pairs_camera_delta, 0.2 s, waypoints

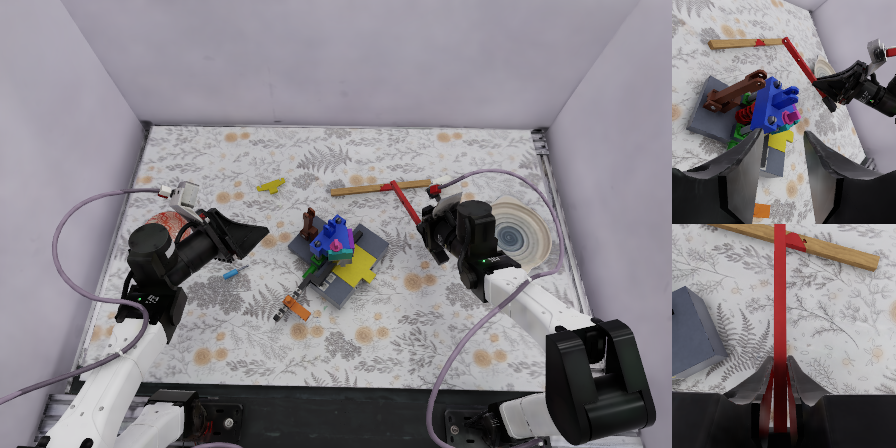R 196 2 902, -37 -45 81, 90 -37 21, 10. L -151 9 755, 65 -58 50, 61 0 -80, 34. Camera 909, 0 -46 -89

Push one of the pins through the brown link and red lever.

R: position x=-55 y=-11 z=-40 rotation rx=-5.9 ry=-5.0 rz=-6.3 grip=-10 | L: rotation rx=+0.1 ry=+0.0 rz=+0.0 grip=+1
